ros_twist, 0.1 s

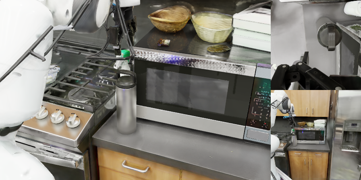R 562 378 335, 2 -2 -100, 90 43 1, 89. Camera -93 -521 780, 54 69 -47, 79 -62 0

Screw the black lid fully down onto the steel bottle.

twist: {linear: {x: 0.001, y: -0.001, z: -0.007}, angular: {x: 0.00, y: 0.00, z: 0.00}}
gripper: {position: 0.089}
